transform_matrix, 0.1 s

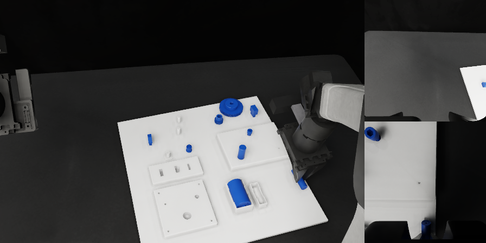R 292 -309 22, 20 3 -98, 13 -99 -1, 11. L 342 251 218, 74 -1 -67, 1 -100 2, 74. Camera -126 4 706, 67 -8 -74, -13 -99 0
right matrix: 0.970 0.134 0.201 0.292 0.130 -0.991 0.032 -0.309 0.204 -0.005 -0.979 0.022; gripper: 0.011
left matrix: 0.669 0.007 0.744 0.342 0.016 -1.000 -0.005 0.251 0.743 0.016 -0.669 0.218; gripper: 0.074

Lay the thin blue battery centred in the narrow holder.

right matrix: 0.970 0.129 0.207 0.293 0.126 -0.992 0.029 -0.309 0.209 -0.002 -0.978 0.032; gripper: 0.000
left matrix: 0.670 0.007 0.743 0.342 0.016 -1.000 -0.005 0.251 0.743 0.016 -0.670 0.218
